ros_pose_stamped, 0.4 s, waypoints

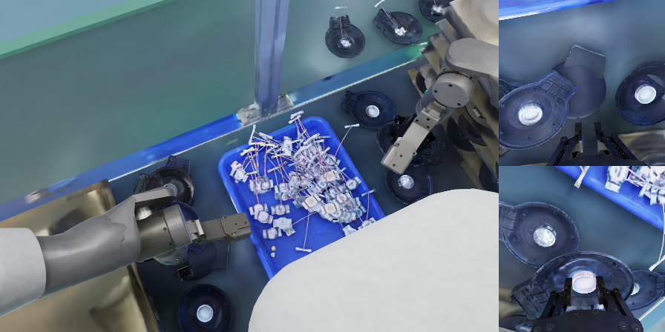R 317 -371 82, 1 1 -100, 85 53 1, 30. L 273 150 84, 1 0 -100, -100 5 -1, 15. Camera 113 81 895, 33 -14 -93, -40 -92 0
right_pose: {position: {x: 0.3173, y: -0.3706, z: 0.0822}, orientation: {x: 0.484, y: 0.875, z: 0.006, w: 0.003}}
right_gripper: {position: 0.0305}
left_pose: {position: {x: 0.2735, y: 0.1496, z: 0.0841}, orientation: {x: -0.688, y: 0.726, z: -0.003, w: 0.001}}
left_gripper: {position: 0.0151}

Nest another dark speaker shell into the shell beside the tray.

right_pose: {position: {x: 0.2818, y: -0.3769, z: 0.0822}, orientation: {x: 0.646, y: 0.764, z: 0.001, w: 0.000}}
right_gripper: {position: 0.0147}
left_pose: {position: {x: 0.3141, y: 0.1428, z: 0.0841}, orientation: {x: -0.683, y: 0.730, z: -0.003, w: 0.002}}
left_gripper: {position: 0.0410}
